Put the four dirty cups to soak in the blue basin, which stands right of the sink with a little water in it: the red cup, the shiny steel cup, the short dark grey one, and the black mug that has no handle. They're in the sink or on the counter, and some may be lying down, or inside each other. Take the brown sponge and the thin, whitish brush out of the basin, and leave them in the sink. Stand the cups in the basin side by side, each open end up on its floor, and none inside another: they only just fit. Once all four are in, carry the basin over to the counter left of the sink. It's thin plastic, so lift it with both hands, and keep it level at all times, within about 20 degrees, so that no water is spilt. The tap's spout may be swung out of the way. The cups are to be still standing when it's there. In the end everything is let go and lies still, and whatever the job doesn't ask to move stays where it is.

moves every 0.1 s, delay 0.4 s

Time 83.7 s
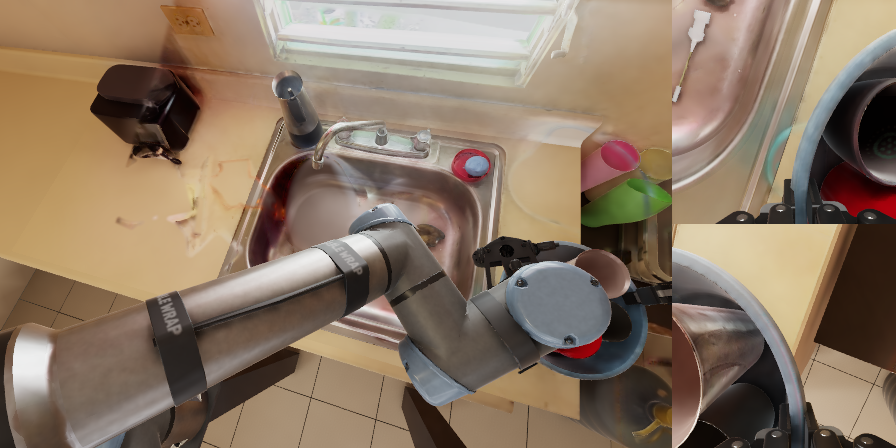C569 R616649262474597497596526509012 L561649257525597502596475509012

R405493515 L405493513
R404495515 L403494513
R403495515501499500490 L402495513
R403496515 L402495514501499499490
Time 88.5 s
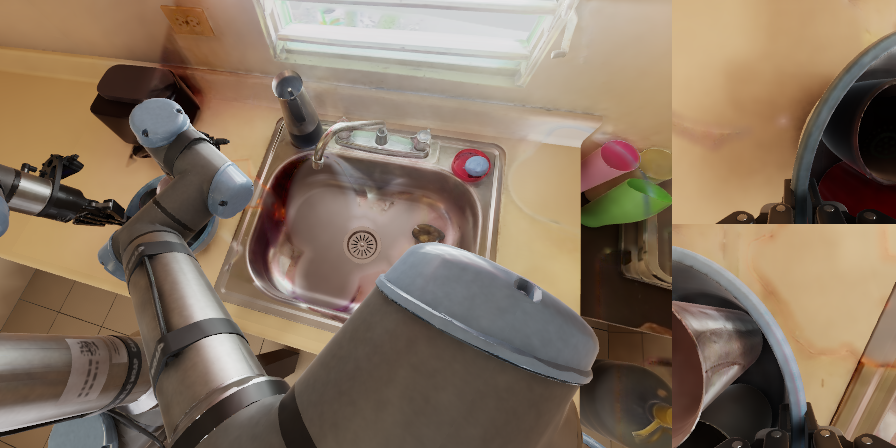C569 R406654317474597498596526512012 L352654311526596503596474512012

R501498500500500500512 L500499501500500500514
R501497501
R501498501
R501498501
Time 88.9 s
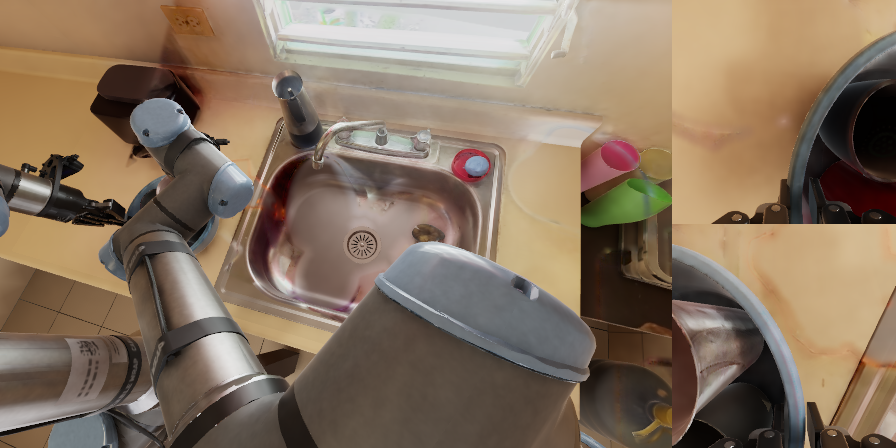C569 R406655317475597497596526512031 L352654312526596503596474512030

R500498500
R500498500
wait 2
R503489500 L497488499
R506477500 L493476498
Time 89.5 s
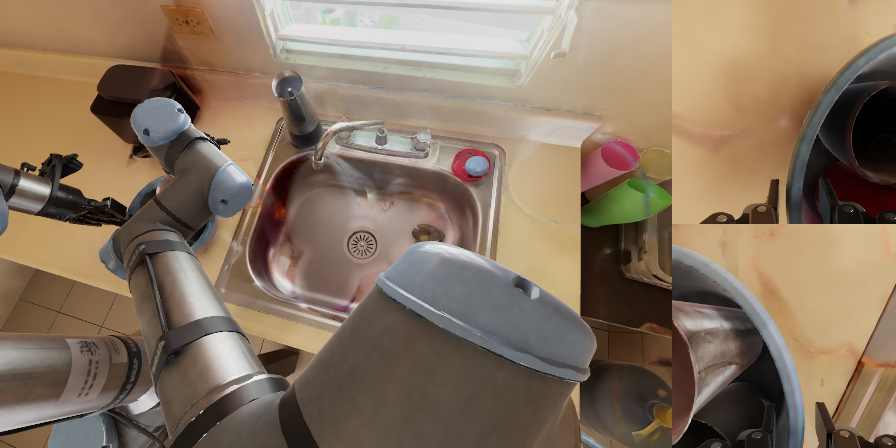C569 R406654317474597497596526512030 L352654312526596503596474512031

R512455501 L487454498
R517437502 L481435497
R520423503500500500540 L478423497500500501540
R522417503500500500540 L477416497500500501540
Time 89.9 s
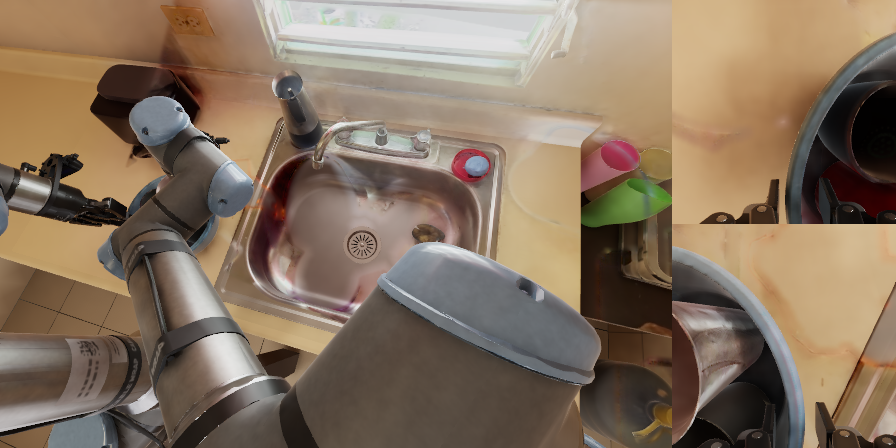C569 R407653317474597497596526512030 L352654312526596503596474512031

R520425503500500500540 L480424497500500501540
R517435502500500500540 L483434497500500501540
R512455501499500500540 L488454497500500500540
R507472501499500500530 L492470498500500500533
